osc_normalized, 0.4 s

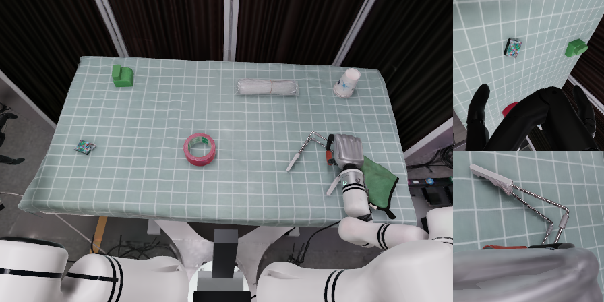R 435 -318 40, 37 39 -85, 93 -9 36, 0, tips -11 101 106, -24 108 138, -26 81 88, -40 81 72, -64 78 78. L 335 569 194, 54 -40 -74, 84 14 53, 102, tips 34 72 136, 45 161 138, 40 80 82, 53 81 64, 67 81 50. Camera 5 5 865, 44 1 -90, 5 -100 2

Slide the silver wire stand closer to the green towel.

[0.030, -0.002, 0.040, 0.003, -0.031, -0.002, 1.00, 0.000, 0.000, 0.000, 0.000, 0.000, 0.000, 0.000, 0.000, 0.000, 0.000, 0.000, 0.000, 0.000, 0.000, 0.000, 0.000, 0.000, 0.000, 0.000, 0.000, 0.000, -1.00, 0.000, 0.000, 0.000, 0.000, 0.000, 0.000, 0.000, 0.000, 0.000, 0.000, 0.000, 0.000, 0.000, 0.000, 0.000]
